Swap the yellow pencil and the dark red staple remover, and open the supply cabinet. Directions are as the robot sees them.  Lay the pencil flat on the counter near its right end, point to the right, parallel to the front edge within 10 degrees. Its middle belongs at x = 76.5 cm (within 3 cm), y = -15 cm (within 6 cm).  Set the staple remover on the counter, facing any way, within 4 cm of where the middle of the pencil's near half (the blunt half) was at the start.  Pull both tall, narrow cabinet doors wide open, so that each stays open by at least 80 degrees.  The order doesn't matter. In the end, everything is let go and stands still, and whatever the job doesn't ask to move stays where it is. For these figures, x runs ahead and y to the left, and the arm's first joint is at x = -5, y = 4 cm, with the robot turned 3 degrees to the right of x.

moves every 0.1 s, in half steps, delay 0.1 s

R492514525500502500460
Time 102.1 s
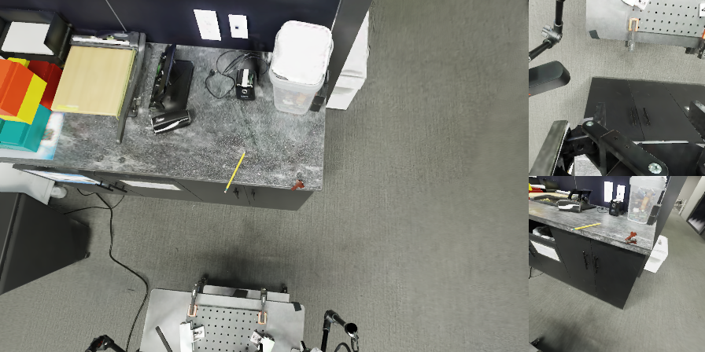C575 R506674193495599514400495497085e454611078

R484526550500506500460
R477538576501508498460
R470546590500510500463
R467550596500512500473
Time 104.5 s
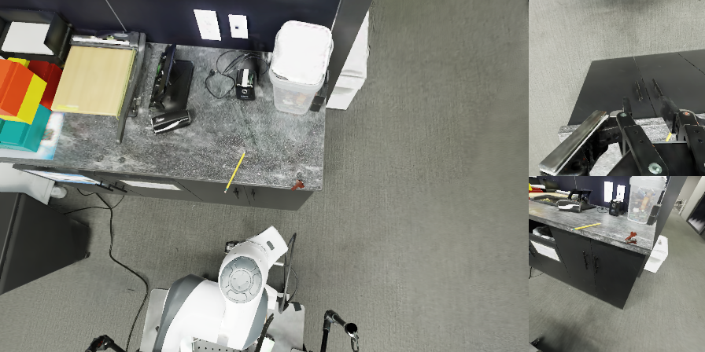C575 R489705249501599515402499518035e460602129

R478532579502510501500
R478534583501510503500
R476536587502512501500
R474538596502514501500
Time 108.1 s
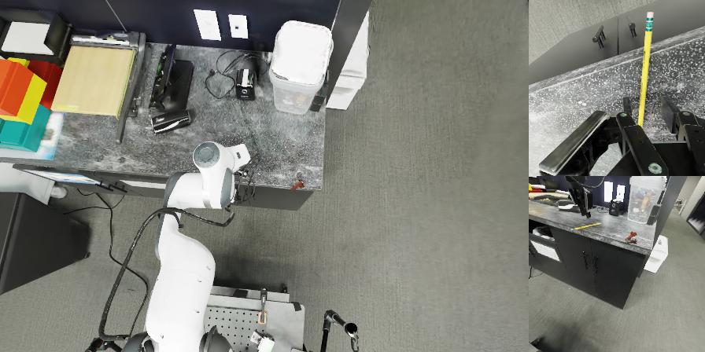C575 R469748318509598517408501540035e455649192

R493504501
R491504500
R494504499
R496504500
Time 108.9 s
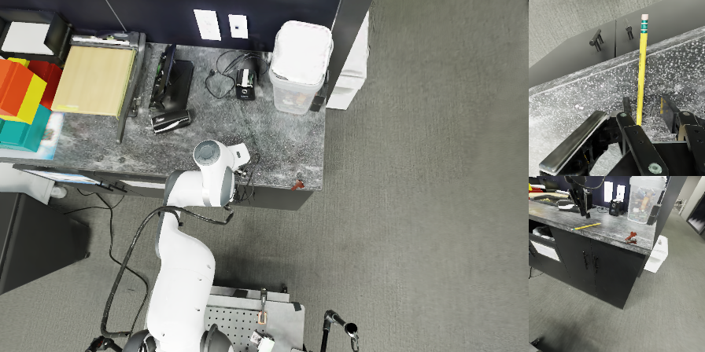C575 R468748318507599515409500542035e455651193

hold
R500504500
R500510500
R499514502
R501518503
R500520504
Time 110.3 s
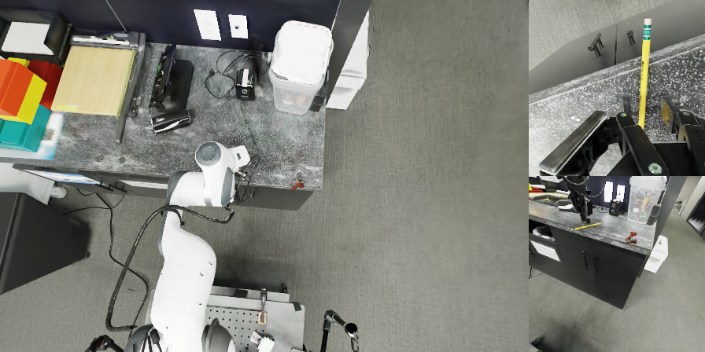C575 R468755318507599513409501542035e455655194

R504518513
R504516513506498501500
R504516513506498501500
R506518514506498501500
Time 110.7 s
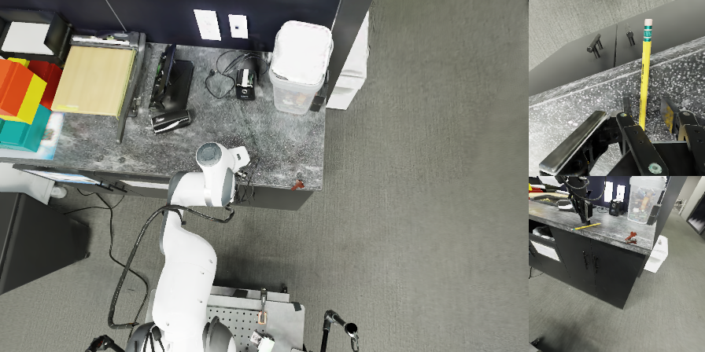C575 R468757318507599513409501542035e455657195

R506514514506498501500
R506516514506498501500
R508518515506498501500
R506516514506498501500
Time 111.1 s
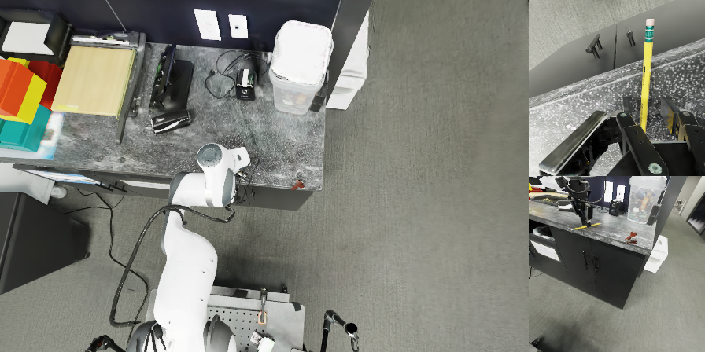C575 R468759318507599513409501542035e455658195

R506516514506498501500
R505518516506498501500
R505514516504498500500
R506520514
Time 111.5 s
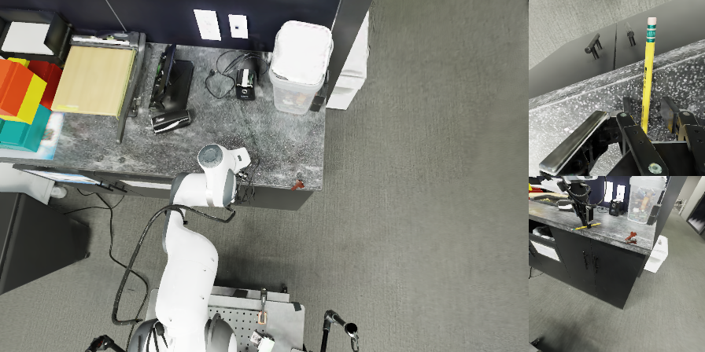C575 R468761319507599514409501542035e455659196

R507526513
R507528508
R508534506
R500500500500500500500
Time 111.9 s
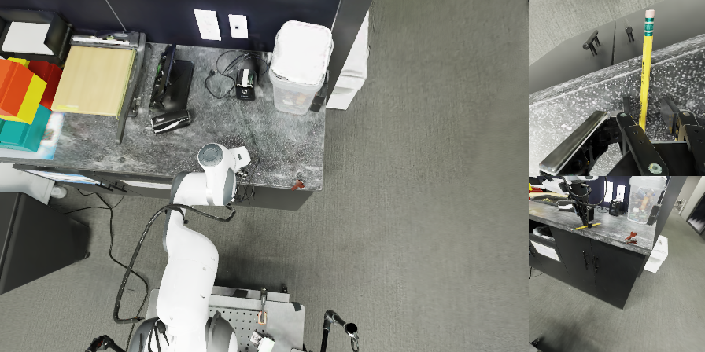C575 R468761320507599515409501542035e455661196

R500500500
hold
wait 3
R502500501500500500465
R502500501500500500465
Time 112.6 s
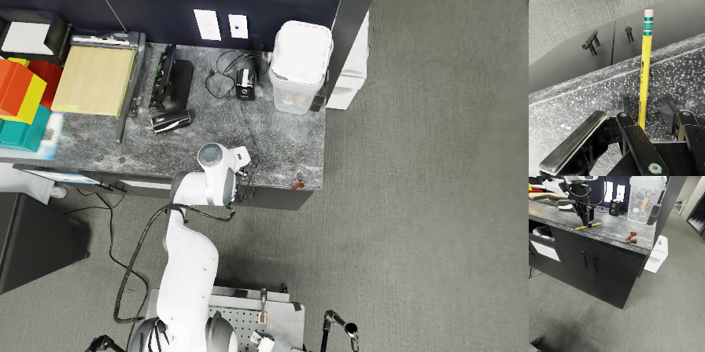C575 R468761320507599515409500542033e455661196

R503502499500500500468
R503502499500500500478
R503502499500500500488
R503502499500500500493
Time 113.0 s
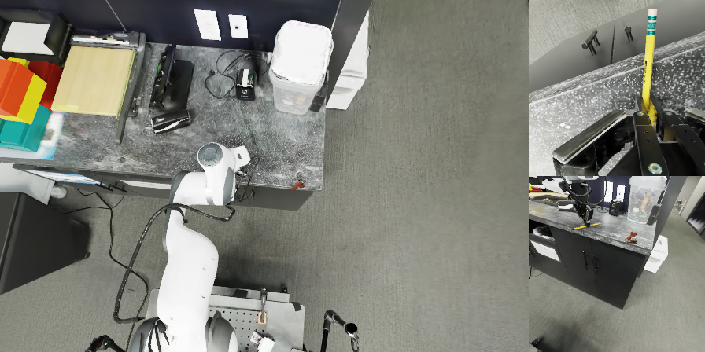C575 R468761321507599515409500542007e455661196

R503502499500500500493
R503502499500500500493
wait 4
R499474497
R500444496
R499416493500506500493
R498392490502512501493
R505392487504526502493
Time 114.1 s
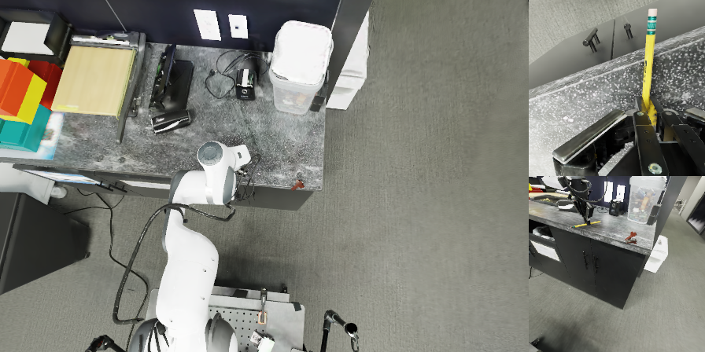C575 R468756321507599515410500543007e456659195

R509406482504538502493
R532434476503546504493
R552456472504550504493
R571474475504552504493
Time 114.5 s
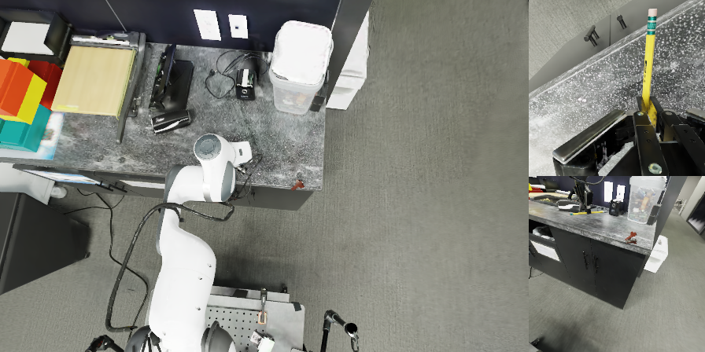C575 R471744322508598517419497559007e456654194

R581482476506554505493
R581484481508554506493
R581484485509554505493
R581482490511554505493
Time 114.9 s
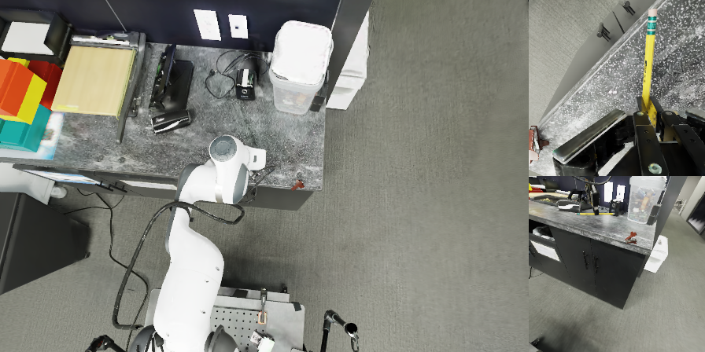C575 R484743320511598516438494578007e458652193

R580484493511554505493
R581486496513554505493
R581488499513554505493
R555492501510538503493
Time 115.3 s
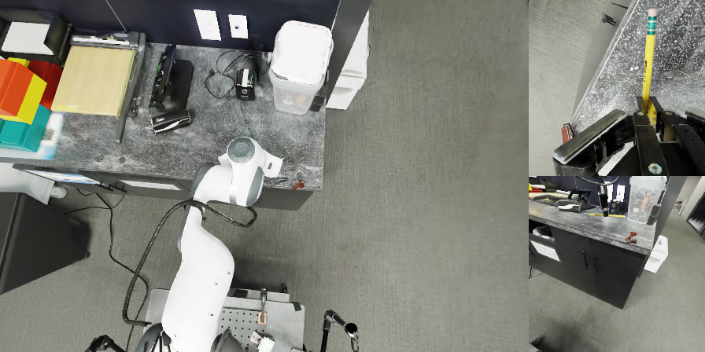C575 R497742318513598516463490592007e461652193

R551494506510534503493
R546492510511532501493
R547490513511532501493
R536490514509522500493
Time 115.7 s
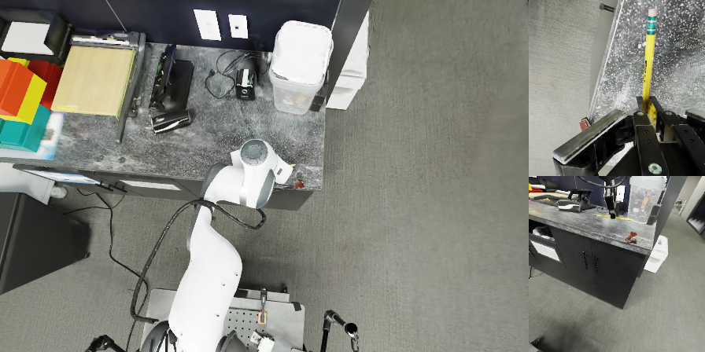C575 R505743317514598516481487597007e463653193

R530490515509520500493
R529490514509518500493
R527490514509518500493
R524488514507516499493
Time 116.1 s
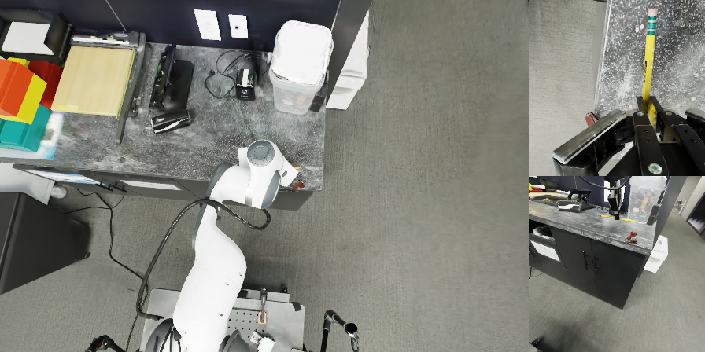C575 R510743317515597516491485598007e465654193

R524488514507514499493
R522488514506514501493
R523490512506512501493
R520490510504510500493
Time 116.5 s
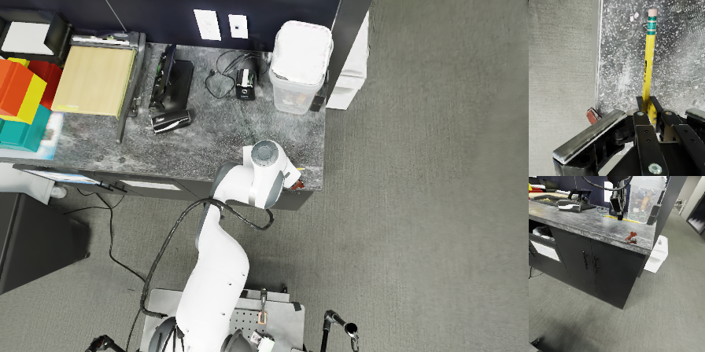C575 R513743317516597517498483599007e466655194

R513490509504508500493
R506488510504504500493
R502488510
R502488510
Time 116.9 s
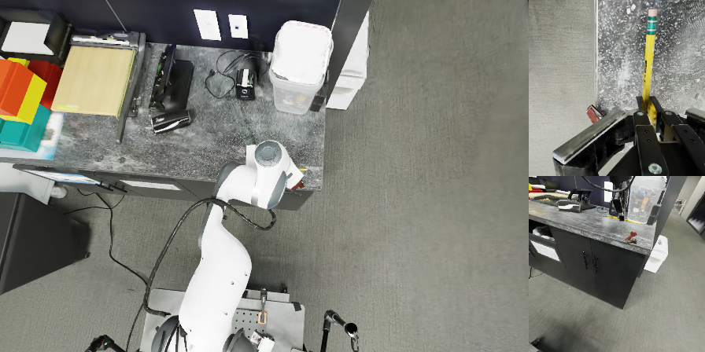C575 R515743317517597517501482598007e467656194

R502488510
R503490508
R502494505
R501498503
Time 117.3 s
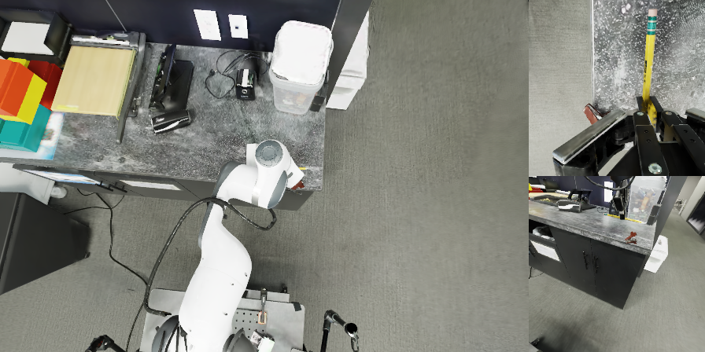C575 R516741318516597518502481598007e467656194

hold
hold
hold
hold
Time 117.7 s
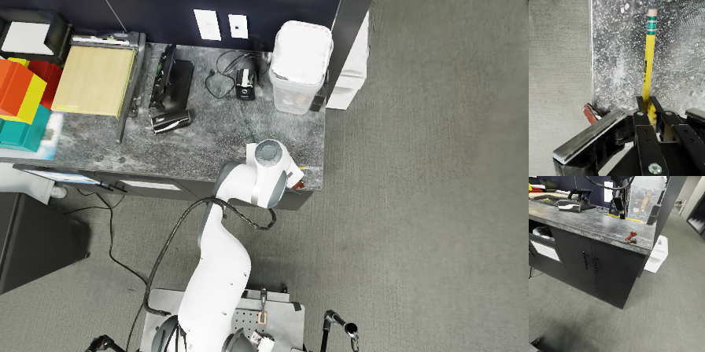C575 R516741318517597518502481598007e467657194

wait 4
R513514505
R529528508504500500493
R531550509
R527564509
R514556507
R505550507
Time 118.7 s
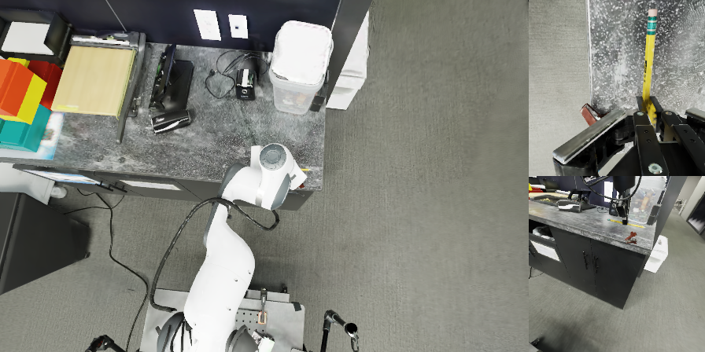C575 R520748318518597519503480598007e468660195

R499540506
R498532504
R496528503
R497524501
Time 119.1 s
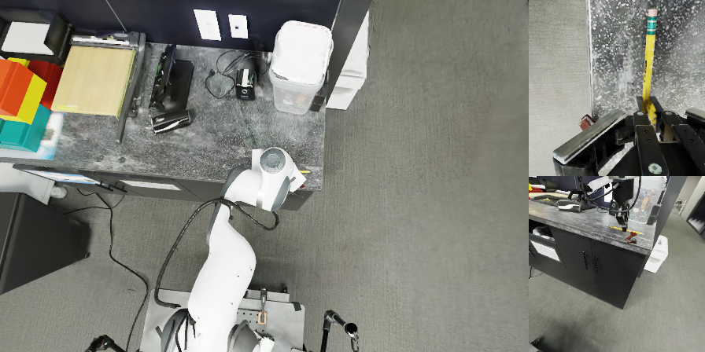C575 R520755318518596519503480598007e468664196

R496522500
R496520498
R496520498
R496520496
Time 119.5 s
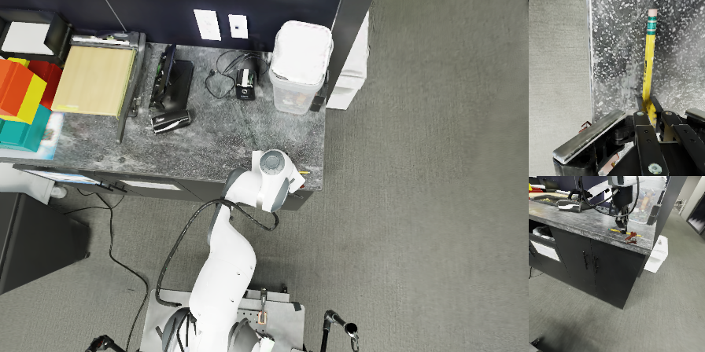C575 R520758318519596520503479598007e468666196

R496516496
R496510496
R496506496
R496504496
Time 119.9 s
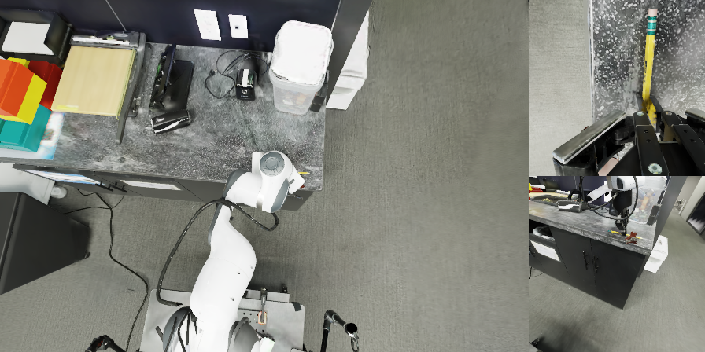C575 R520759318519596520503479598007e468666196

R498502495
R498500495
R498500495
R496500494
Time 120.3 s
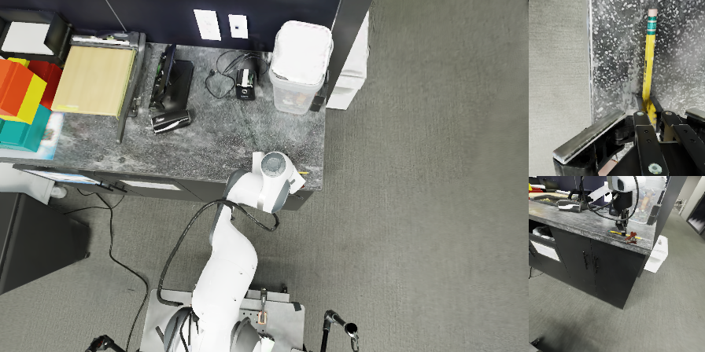C575 R520760319517596521502478598007e469667196

R496500494
R496500494
R496500494
R496500494
R498500495
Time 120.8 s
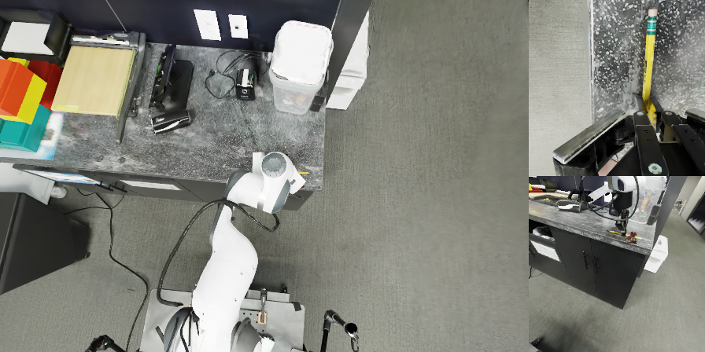C575 R520760318517596521502479598007e469666196

R498500495
hold
hold
hold
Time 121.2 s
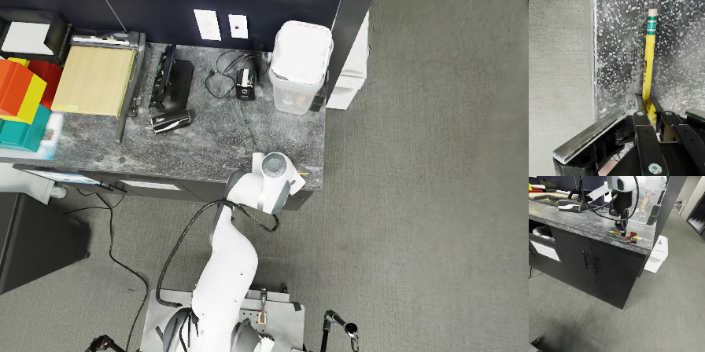C575 R519760318516597520502479598007e469665196

hold
hold
R502498501498500499517
R502498501498500499517
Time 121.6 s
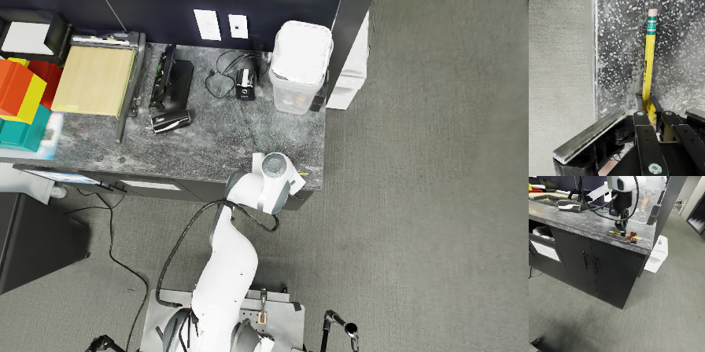C575 R519760318516597520502479598007e469665196

R502494501498500499517
R502494501498500499508
R501472494496496498500
R501450489497492496500
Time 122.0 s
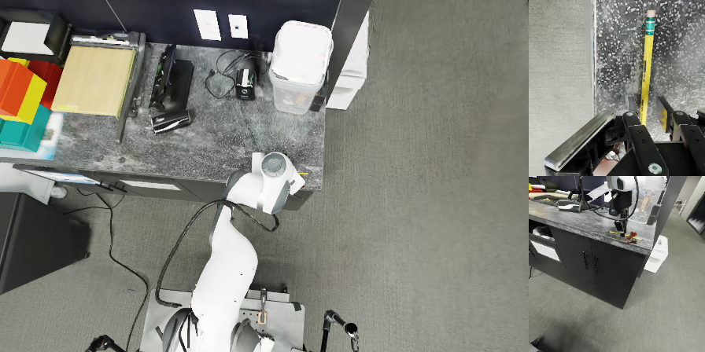C575 R519759318516596521502479598025e469665196

R498432486492480494515
R497420479488470492515
R499426470485460490513
R502436465483456489500
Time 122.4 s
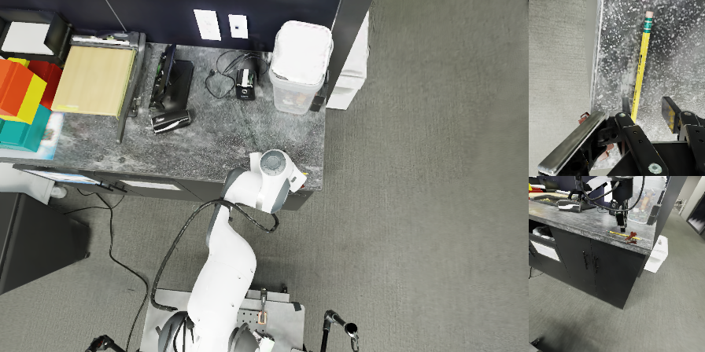C575 R518752318517596521490481598038e468660195

R509452455482454487500
R513462448482452487500
R517472444483456489500
R519478445487462491500
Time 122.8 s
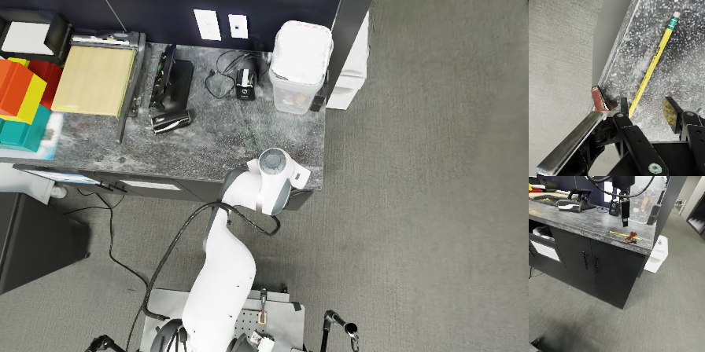C575 R520745313518597517466490594040e467652192

R520480452490468493500
R517482462494476495500
R517484471496480496500
R518486478498484495500
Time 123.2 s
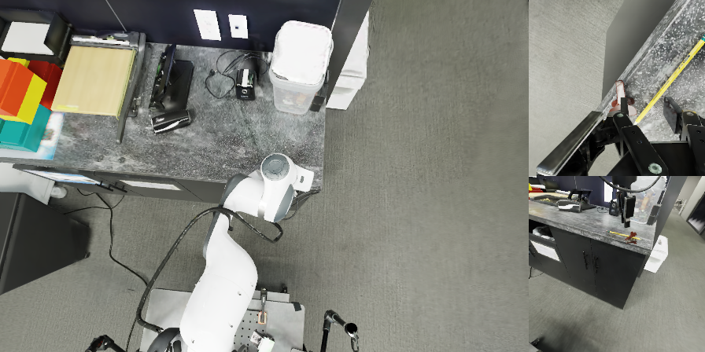C575 R521744306518597514452497587040e467646190

R518486482500486496500
R519488485500486496500
R519486485500488496500
R520486488500488496500
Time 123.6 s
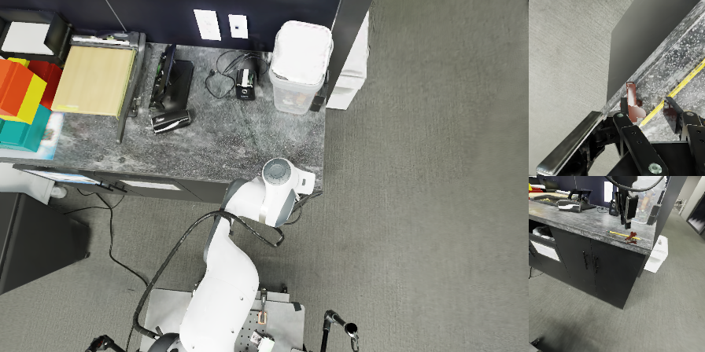C575 R522744302519597513445500584040e467643188

R519486494502492496500
R515484501504496497500
R513484505
R514486507
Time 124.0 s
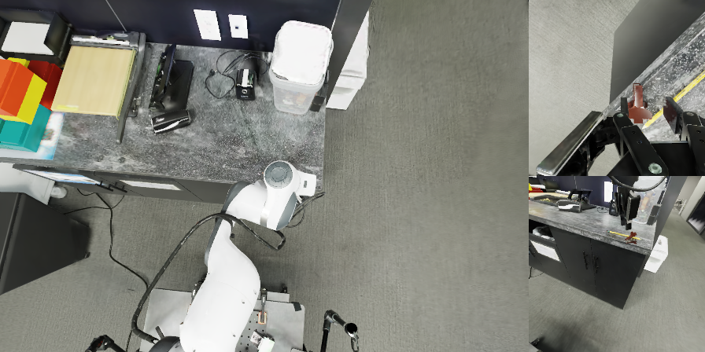C575 R523744300518598512442501582040e468642187

R514486507
R514486507
R512488506
R509492505
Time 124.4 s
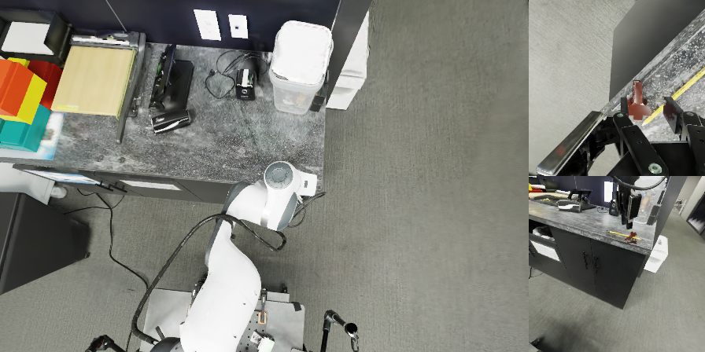C575 R524743300519597513442500581040e468641187

R505496503
hold
hold
hold
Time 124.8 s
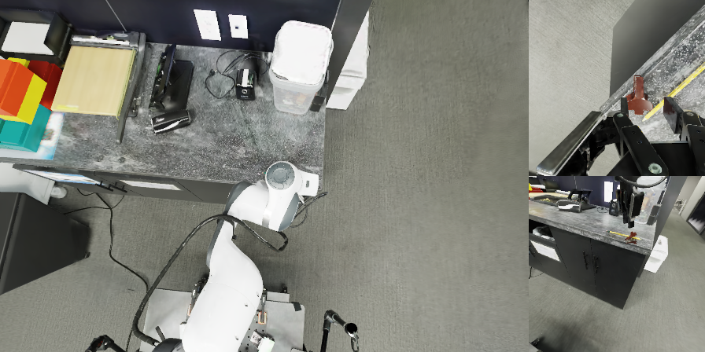C575 R525742301519597514442500581040e469641186

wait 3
R505526503
R509550505
R513570509
R518582513
R518578518
R516568522
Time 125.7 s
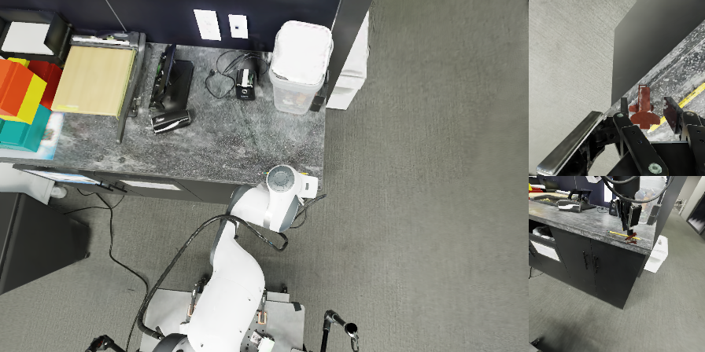C575 R526750300519597513442500581040e470644188

R514552525
R512540526
R510526525503500499460
R506516523503500499460
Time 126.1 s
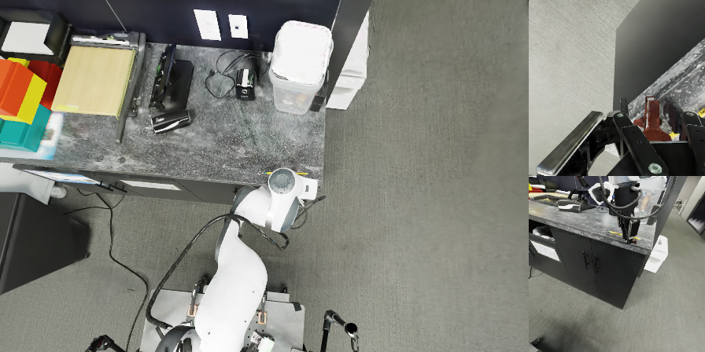C575 R527758300520597513441501581039e471649190

R505510521502500501463
R504506520502500501473
R504506518502502501482
R505508516502502501488
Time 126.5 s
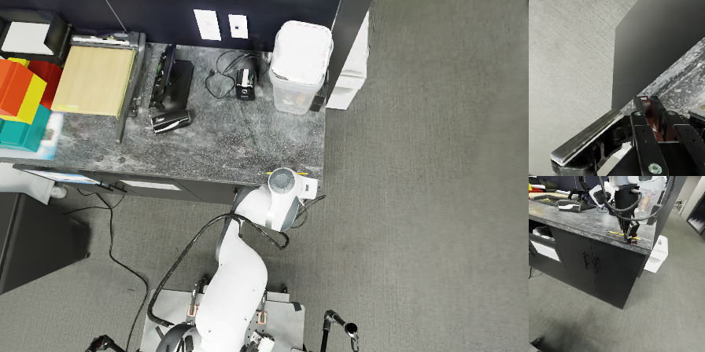C575 R527758301520597514441501581012e471650190

R504510513502502501488
R502510510499502502488
R498510504
R496510500
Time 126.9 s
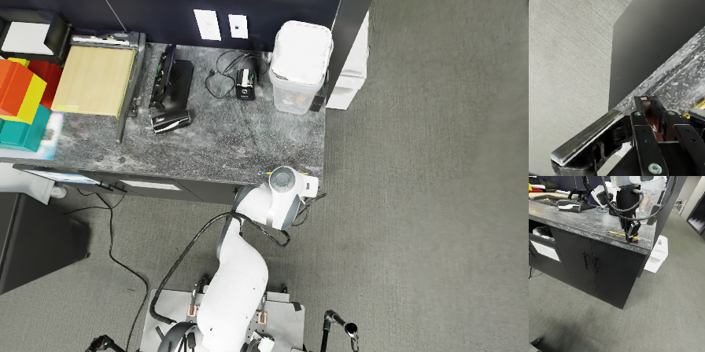C575 R528758303521597515441500581012e471651191

R496510498
R496510496
R496484491
R495458488
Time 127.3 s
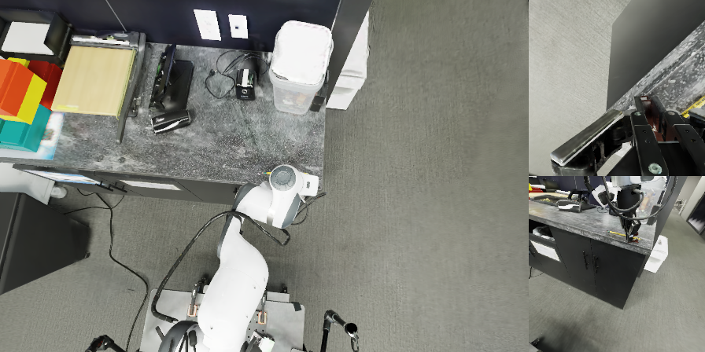C575 R528758304520597515442500581012e472652191

R469444491
R444432492
R431434490
R414448488
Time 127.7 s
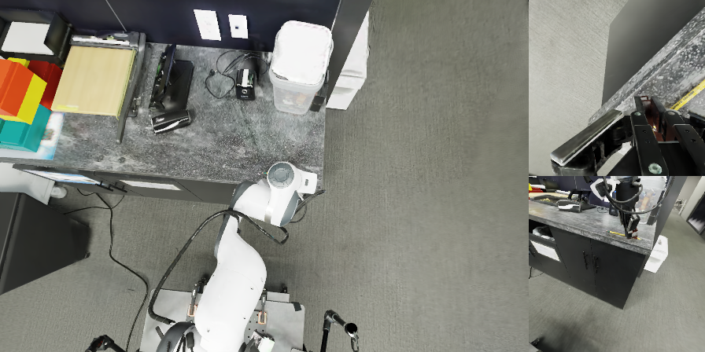C575 R525754306520597516441499581012e470651191

R408464483
R407476480
R406482477
R409482476495500497490
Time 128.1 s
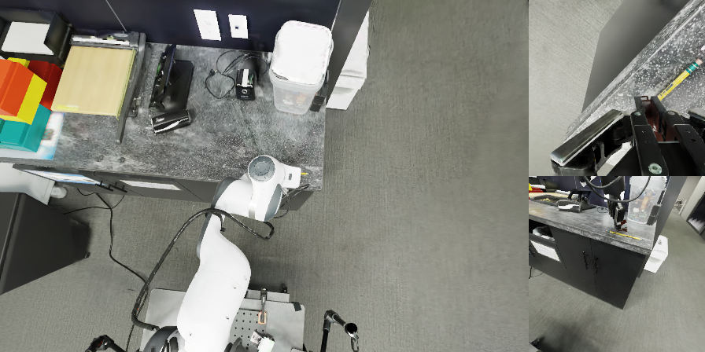C575 R511751310518597516441497581012e464648191

R412480476496500496490
R414476475496502496490
R416476476496502496490
R416476476496502496490
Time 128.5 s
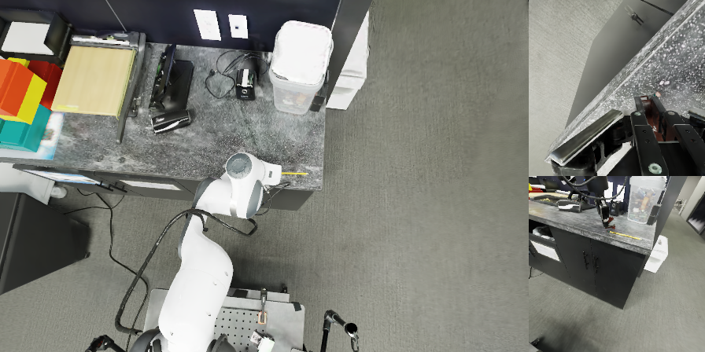C575 R496751312518597517441497581012e458648191

R416476476494500495490
R417476478494500495490
R419476479494500495490
R420478482494502495490
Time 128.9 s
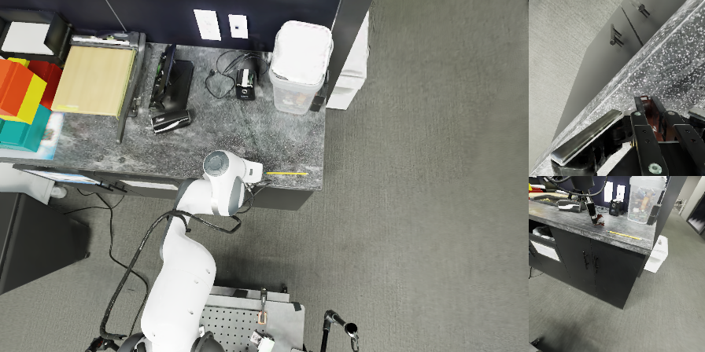C575 R481751313517597516441497581012e452647191

R420480486495502493490
R425480489496502494490
R454480490496500494490
R472498493496500494490
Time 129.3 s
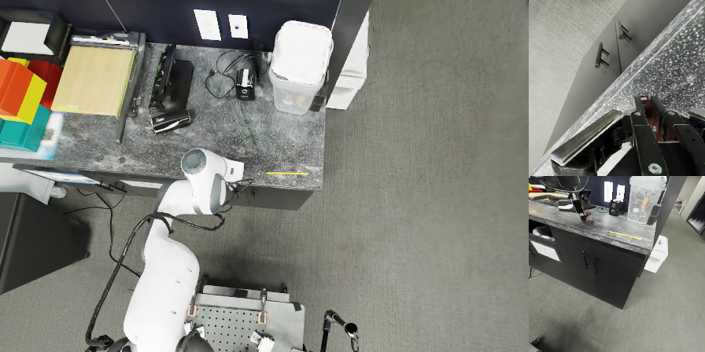C575 R466751314517597516441497581012e447648191

R488512492497500492490
R494522495497502492490
R493524496497500492490
R493518501499500493490
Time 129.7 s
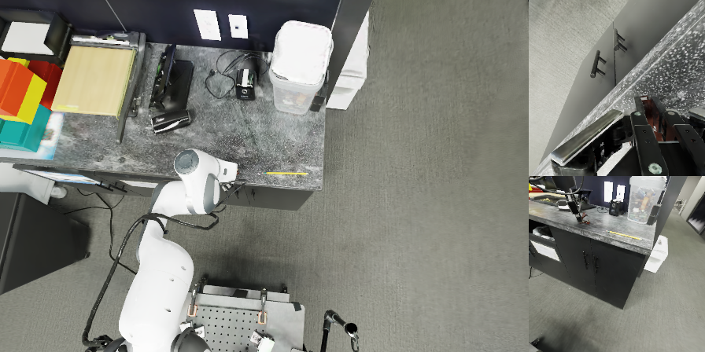C575 R462754313517598514442498581012e445649191

R497512501499500493490
R502506501501500494490
R504504502501500494490
R506504501501500494490
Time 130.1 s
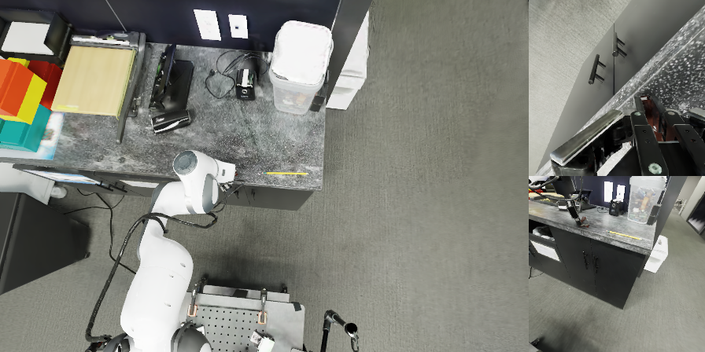C575 R461758313517598513442499581012e444652192

R505506503501498494490
R506508501501498494490
R507508499
R506508496
